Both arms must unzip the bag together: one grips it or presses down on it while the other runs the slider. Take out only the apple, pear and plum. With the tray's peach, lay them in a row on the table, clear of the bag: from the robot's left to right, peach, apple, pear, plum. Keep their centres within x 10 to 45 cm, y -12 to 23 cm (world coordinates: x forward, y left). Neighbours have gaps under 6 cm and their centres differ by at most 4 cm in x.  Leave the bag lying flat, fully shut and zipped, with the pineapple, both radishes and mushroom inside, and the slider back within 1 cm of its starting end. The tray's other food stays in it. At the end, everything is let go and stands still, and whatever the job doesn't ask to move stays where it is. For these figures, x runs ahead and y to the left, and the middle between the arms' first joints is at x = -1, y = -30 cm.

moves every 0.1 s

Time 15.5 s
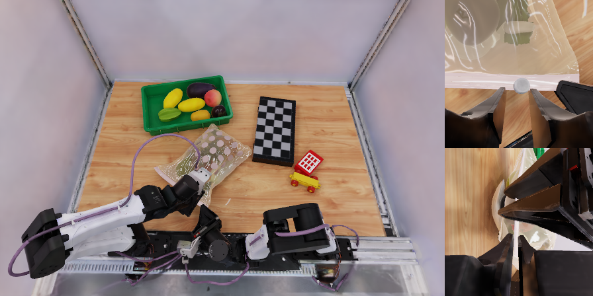C560 R480721324433517572497402521004 L473727330533582546580502440026

L500505495497502500500
L495494491498502500500
L490482486498502500500
R500501500499500500531 L489468489498502500500
R500501500499500500531 L491458495497502500500
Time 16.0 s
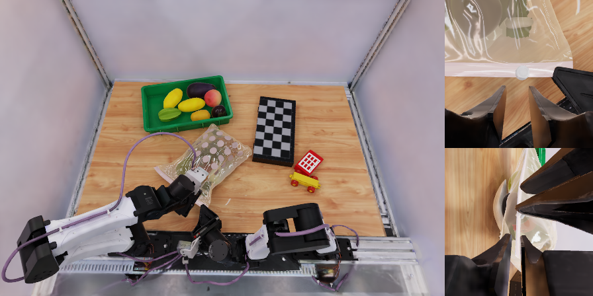C560 R481723323433520572494403522021 L472719329536580548579500439026

R500500500500501501526 L491458500496501502500
R496488501501502506500 L490475499496501504500
R495487502501502506518 L492483506496501505506
R495487501501502506518 L495485514496501505506
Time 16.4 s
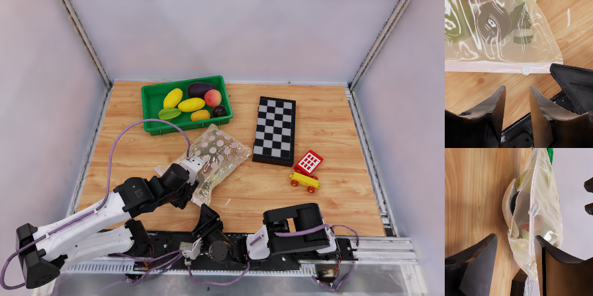C560 R481725323433522571491403522046 L471708332536579549581500441029

R496487501501502506513 L499478525498500504500
R496488501501502506500 L502481520
R497488499501502505514 L506485522500503500508
R499489497501502504514 L507489525500502500508
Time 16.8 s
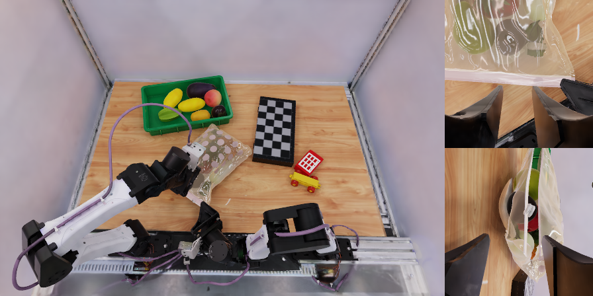C560 R481724323433520572494403522061 L471703340532581550583502444036

R502492495501501503510 L510484535501500499506
R504494497 L511486529
R508492490 L512487532502501497507
R514492485 L511486534503501496507
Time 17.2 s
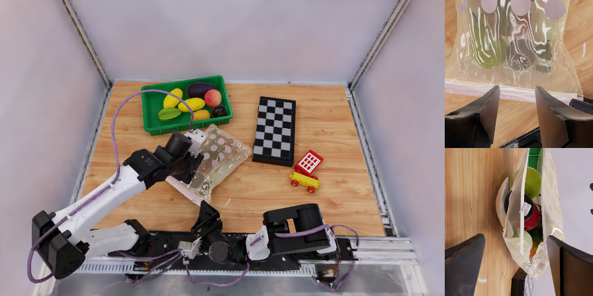C560 R481723322434519573496402522066 L472699349529581551585503447043

R519492480 L513483543503500496505
R517491485 L512487535503501497500
R517484494499503498491 L512489535504501496508
R518480502498506493491 L510491537504500496508
